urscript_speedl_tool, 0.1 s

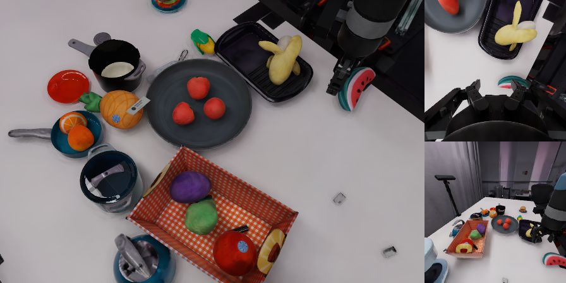R 267 628 468, 0 100 1, 46 -1 89, 75. Camera 753, 0 89 45, 100 0 0

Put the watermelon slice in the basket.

speedl(in_tool([-0.013, 0.059, 0.006, 0.02, -0.01, 1.50]), a=5)
rq_move(28)
